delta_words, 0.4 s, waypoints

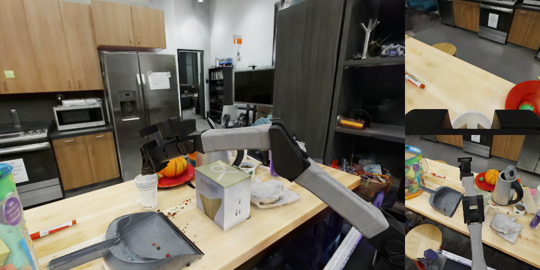R -215 313 638, -84 39 37, 41 0 91, 15. Camera 449, -1 27 96, 100 4 0

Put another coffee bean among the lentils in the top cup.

R right 5 up 15 tipnear 1 cw 1 tipright 1 open 2
